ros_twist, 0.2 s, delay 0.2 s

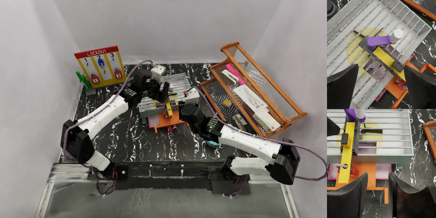R 267 -85 209, 90 20 -38, 21 -98 0, 35. L 350 34 230, 64 -54 -55, -58 -81 10, 77. Camera -192 2 962, 51 2 -86, 1 -100 -2

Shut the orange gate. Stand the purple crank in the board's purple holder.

right_twist: {linear: {x: -0.069, y: -0.040, z: -0.114}, angular: {x: -0.02, y: 0.03, z: 0.00}}
right_gripper: {position: 0.036}
left_twist: {linear: {x: 0.002, y: -0.008, z: 0.000}, angular: {x: 0.05, y: -0.01, z: 0.01}}
left_gripper: {position: 0.078}
